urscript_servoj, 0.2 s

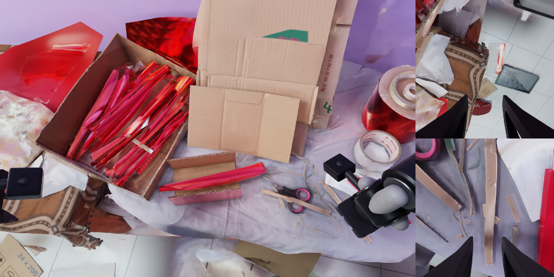R joints -37 43 -55 -91 56 70 4, 393 -224 29, 0 -1 -100, 55 -83 1, 29. L joints -54 94 -66 -116 6 25 -59, 336 396 202, 0 0 -100, -97 -24 0, 35. Camera 260 3 664, 42 13 -90, 8 -99 -10
servoj([-0.6385, 0.7494, -0.9563, -1.5842, 0.9699, 1.2170, 0.0645]) # right
rq_move(172) # right
servoj([-0.9450, 1.6390, -1.1459, -2.0286, 0.1087, 0.4279, -1.0233]) # left
rq_move(155) # left

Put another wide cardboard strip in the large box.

servoj([-0.6307, 0.7541, -0.9563, -1.5857, 0.9714, 1.2001, 0.0687]) # right
rq_move(168) # right
rq_move(152) # left
